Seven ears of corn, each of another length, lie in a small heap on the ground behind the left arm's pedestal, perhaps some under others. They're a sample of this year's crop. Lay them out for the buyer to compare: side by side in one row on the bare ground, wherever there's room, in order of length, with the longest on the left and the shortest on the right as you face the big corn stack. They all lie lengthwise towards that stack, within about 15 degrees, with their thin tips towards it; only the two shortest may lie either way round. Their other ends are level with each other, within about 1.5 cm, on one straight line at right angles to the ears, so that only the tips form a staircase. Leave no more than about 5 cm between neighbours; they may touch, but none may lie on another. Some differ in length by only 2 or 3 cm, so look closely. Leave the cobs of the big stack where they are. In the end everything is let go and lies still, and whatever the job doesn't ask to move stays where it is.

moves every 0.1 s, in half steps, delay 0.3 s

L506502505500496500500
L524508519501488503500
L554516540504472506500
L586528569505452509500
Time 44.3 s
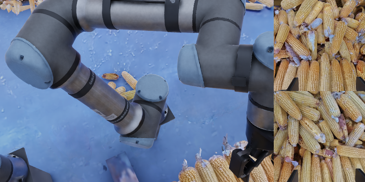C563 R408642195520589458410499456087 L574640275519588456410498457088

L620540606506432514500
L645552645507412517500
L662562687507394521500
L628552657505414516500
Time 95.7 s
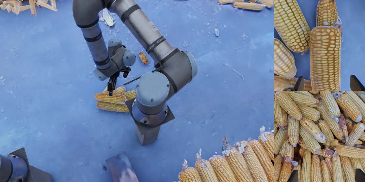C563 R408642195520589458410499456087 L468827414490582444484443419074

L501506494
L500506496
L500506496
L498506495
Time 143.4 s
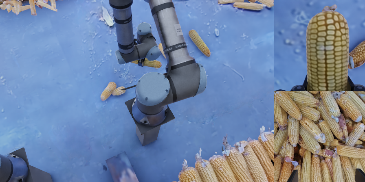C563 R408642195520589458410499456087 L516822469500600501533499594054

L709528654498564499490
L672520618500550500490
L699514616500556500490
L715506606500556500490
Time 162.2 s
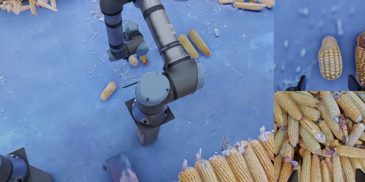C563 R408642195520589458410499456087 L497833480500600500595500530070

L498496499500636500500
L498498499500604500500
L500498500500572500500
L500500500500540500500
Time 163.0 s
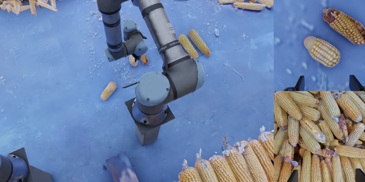C563 R408642195520589458410499456087 L496829478501600500585499448072

hold
hold
hold
L484504488
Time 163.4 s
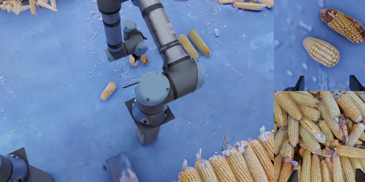C563 R408642195520589458410499456087 L496829478501600500584499445072

L444512455
L394522403
L348534343
L323536290
L360530322
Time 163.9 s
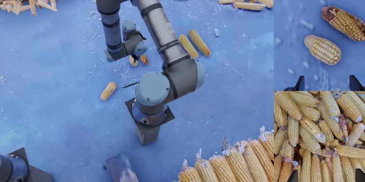C563 R408642195520589458410499456087 L493830477500600500584500446072

L370524302
L392516299
L408510303
L432506335
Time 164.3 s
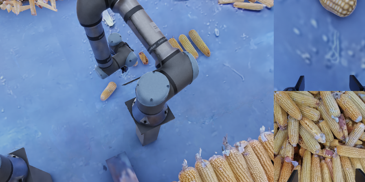C563 R408642195520589458410499456087 L472834454500600500584500446072

L459504384
L479502429
L492502462
L498502481
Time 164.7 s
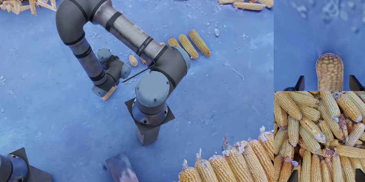C563 R408642195520589458410499456087 L462835434500600500584500446072

L500502491
L503502495
L502502496
hold
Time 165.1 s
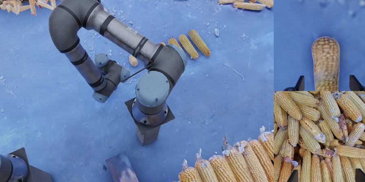C563 R408642195520589458410499456087 L460835428500600500584500446072

hold
hold
hold
hold
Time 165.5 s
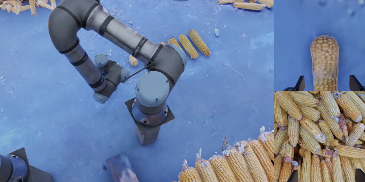C563 R408642195520589458410499456087 L460835427501600500584499446072

L501510503
L502522505500498500500
L501534507
L499540506500496500500
L499544506
L498546504
L498546504
L499548502
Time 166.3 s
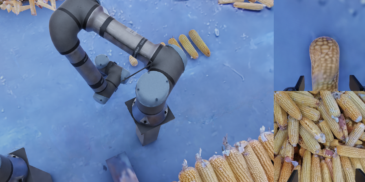C563 R408642195520589458410499456087 L460838428501600500585499447072

L499542502
L499538502
L499532502
L497526501
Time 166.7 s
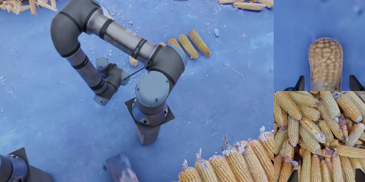C563 R408642195520589458410499456087 L460844428501600499585499447072

L497516501
L497510501
L497502501502500501460
L497498501502500501460
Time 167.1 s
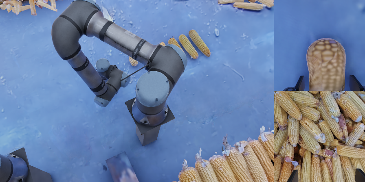C563 R408642195520589458410499456087 L461848428501600499585499447072

L497494501502500501460
L499492502
L499478502500500500460
L499462502500500500460
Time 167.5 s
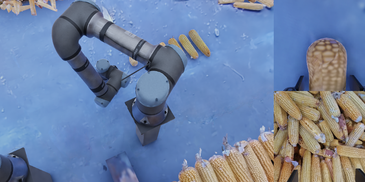C563 R408642195520589458410499456087 L460849428501600500585499447066

L496440503500500500460
L497422501499500502460
L497408501
L499400502
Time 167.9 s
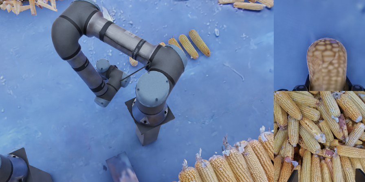C563 R408642195520589458410499456087 L461847428501600500585499447050

L509392527500484500490
L522384551500468500490
L520410550500436500490
L516436539500410500490
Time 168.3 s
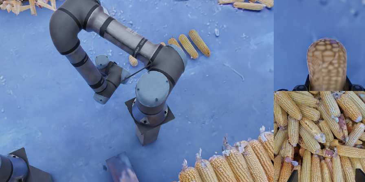C563 R408642195520589458410499456087 L460837428501600500585499448050

L510462525500388500490
L505480513502374501490
L501488507502368501490
L500494504502364501490
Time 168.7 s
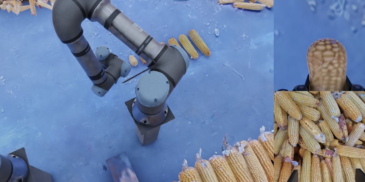C563 R408642195520589458410499456087 L463826433501600499595499468050

L498496504500396500490
L498496504500430500490
L498496504500460500490
L498496504500480500490
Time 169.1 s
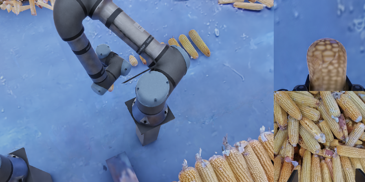C563 R408642195520589458410499456087 L463824434501600500598499521050

L498498504499492502490
L498498504
L496498503
L496498503
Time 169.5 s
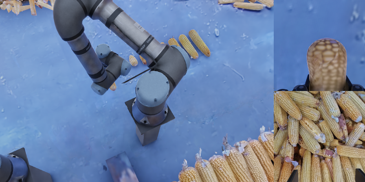C563 R408642195520589458410499456087 L463824434501600500590499543050

hold
hold
hold
hold
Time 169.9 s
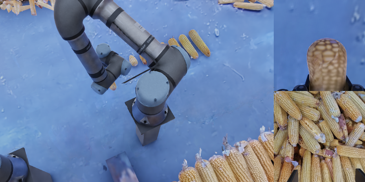C563 R408642195520589458410499456087 L463824434500600500590500544050

hold
hold
L505504509
L517512537
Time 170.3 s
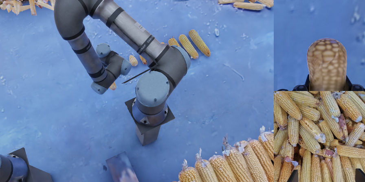C563 R408642195520589458410499456087 L463824434500600500590500543050

L536522580
L568534629
L607544676
L651548715
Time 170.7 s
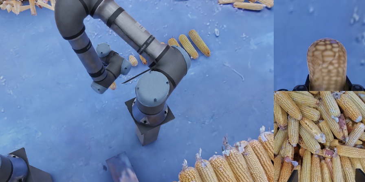C563 R408642195520589458410499456087 L463824436500600500590500543050

L631538674
L668536688
L705532690
L672526649
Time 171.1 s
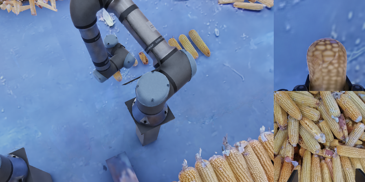C563 R408642195520589458410499456087 L474829455500600500590500543050

L708522654
L731518643
L689514609
L701510599
